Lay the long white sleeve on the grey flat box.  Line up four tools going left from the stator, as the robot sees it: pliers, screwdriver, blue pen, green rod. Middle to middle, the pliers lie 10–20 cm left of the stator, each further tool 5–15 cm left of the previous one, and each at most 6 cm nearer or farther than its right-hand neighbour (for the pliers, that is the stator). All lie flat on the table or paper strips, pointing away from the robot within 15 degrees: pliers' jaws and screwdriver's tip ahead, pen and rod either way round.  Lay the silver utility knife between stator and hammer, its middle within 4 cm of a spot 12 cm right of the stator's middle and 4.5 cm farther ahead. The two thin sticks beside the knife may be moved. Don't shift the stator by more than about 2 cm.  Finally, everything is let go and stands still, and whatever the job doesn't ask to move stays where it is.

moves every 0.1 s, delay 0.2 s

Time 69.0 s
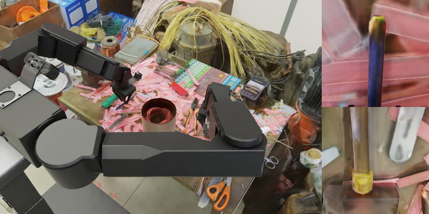C547 R545699410500600500406500534058e542617339 L460725469499600500574500432024e397644482

R502508525 L497478503
R498508526500498500500 L495479507502502497500
R495509531500497501500 L491477510502504496500
R491512541500496501500 L489471515504504495500
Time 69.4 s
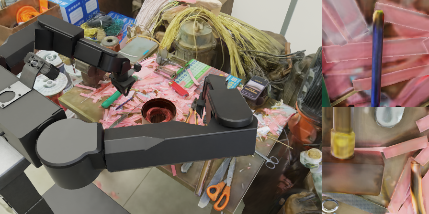C547 R546701421501600500405501531058e540619353 L460716470501600501573500431024e394637484

R492508529 L492480512504502497500e482490504
R493508525500499500500 L492482510504504496500e481492504
R491509529500499500500 L490481509503505495500
R486511536500497501500e486505539 L485477515505505496500
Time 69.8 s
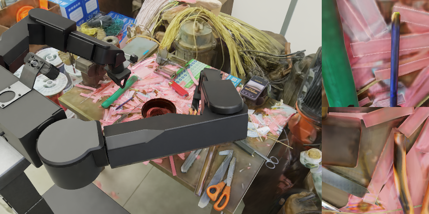C547 R544704432501600500404501527058e538621363 L457708474505600505570500429024e388632485

R485508529500496501500e488503531 L491480515505503496500
R495507519 L493485509504503497500
R498506517500500499500 L492488507503503498500
R494508517 L491487509503503498500
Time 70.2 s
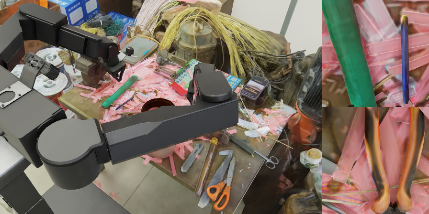C547 R539706443499600501403499524058e534623373 L454702478511599508566498425024e381628486

R490508516499498500500 L493488510504502498500
R492507513 L493491508503502498500
R495506511500499500500 L494492505502502499500
R495506509 L494492507503501499500
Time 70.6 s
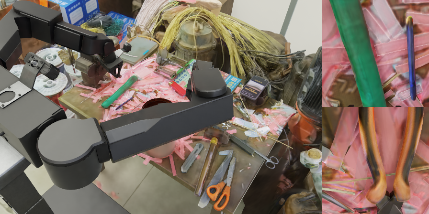C547 R538708449501600501403500523058e532624378 L452698479514599509563498422024e377626487

R494506509 L496492507503501499500
R493505510499498501500 L495493506502501499500
R492505511 L494493506503501499500
R494504508 L495495506
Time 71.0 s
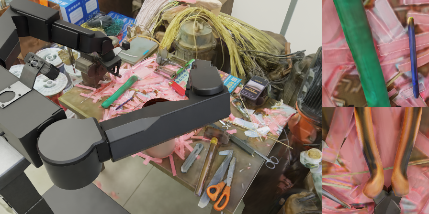C547 R538709450501600500403500523058e531625380 L452696481516598510562498422024e375625487

R495503505 L496496503e494501500
R496503503 L497497503e494502500
R495503503 L498499501
R494503503 L497501501
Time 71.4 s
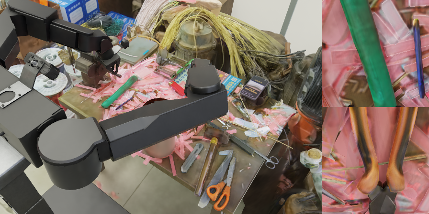C547 R537709452501600500402501522058e529626382 L451694482516598513562500421024e374624487

R494503503 L497501501
R495503502 L497500501
R498501502
hold
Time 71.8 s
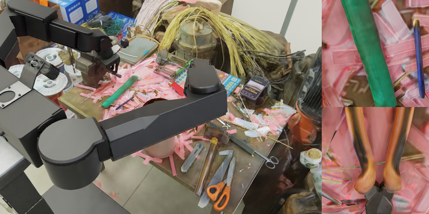C547 R536710453500600500402500521058e529626383 L450694482516598513562500421024e373624487

hold
hold
hold
R500510500
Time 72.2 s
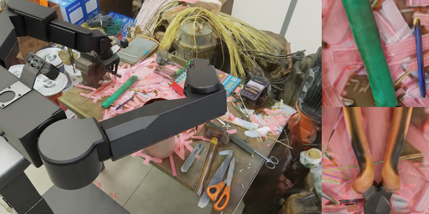C547 R536710453500600500402500522058e529627383 L450694482516598513561500421024e373624487

R500520500
R500530498
R502530497
R503524498
R504514498
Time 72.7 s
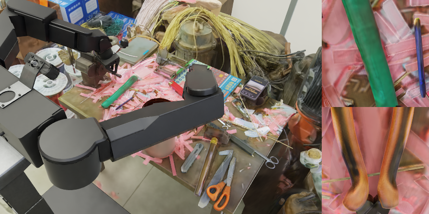C547 R535719453499600500402499521058e528631385 L450694482516598513561500421024e373624487

R504512498
R504512499
R503514497
R502512497
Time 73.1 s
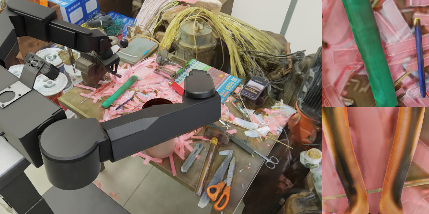C547 R536723454499600501402499522058e527635386 L450694482516598513561500421024e372624487

R503510497
R503509498
R502509498
R503510497
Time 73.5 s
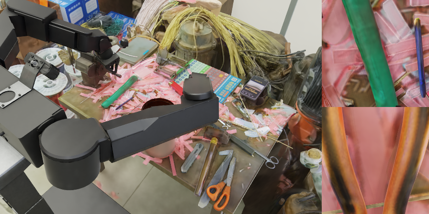C547 R536727453499600501402499522058e526638387 L450694482516598513561500421024e372624487

R503507497
R503504497
R503501498
R503501498
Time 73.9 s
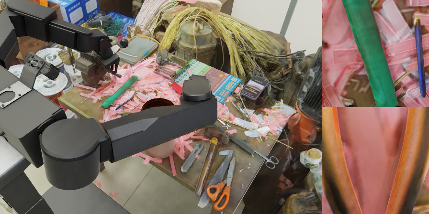C547 R536730453499600500402499522058e525639388 L450694482516598513561500421024e372624487

R503501498
R502500499
hold
hold
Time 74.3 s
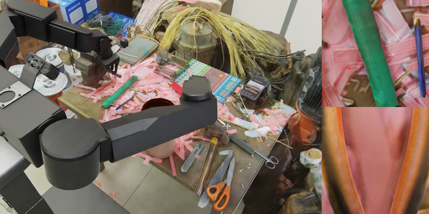C547 R536730453499600500402499522058e525639388 L450694482516598513561500421024e372624487

hold
R501499500501500499460
R501499500501500499460
R500500499500500500460
R500500499500500500460
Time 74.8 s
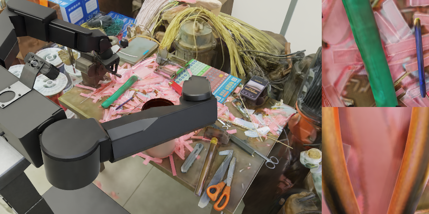C547 R536730453500600500402500522043e525639388 L450694482516598513561500421024e372624487

R500500499500500500460
R500500499500500500460
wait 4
R498490500
R499481500
R498467507
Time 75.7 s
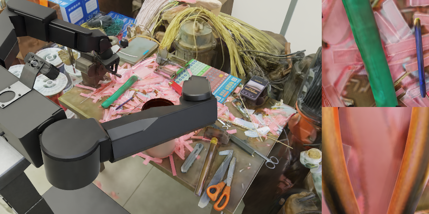C547 R536730453500600500402500522043e525639388 L450694482516598513561500421024e372624487

R503454515
R506464515503502499490
R505480511504501500490
R502494504
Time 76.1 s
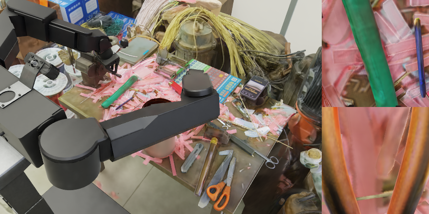C547 R535720455501600499402501520043e526634388 L450694482516598513561500421024e372624487

R501495503
R502495503
R502495503
R503496502
